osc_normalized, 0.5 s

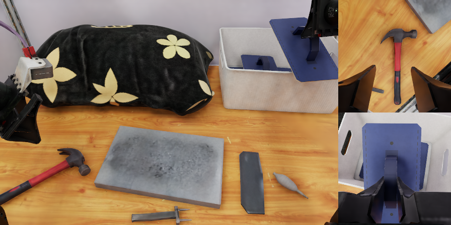R 487 -361 259, 87 14 -48, 16 -99 1, 20. L 229 299 154, 36 -44 -82, -76 -65 1, 66. Camera -155 -23 549, 75 4 -67, 3 -100 -2

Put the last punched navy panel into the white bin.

[0.432, -0.128, 0.042, 0.021, -0.033, -0.166, 1.00, 0.000, 0.000, 0.000, 0.000, 0.000, 0.000, -0.48]
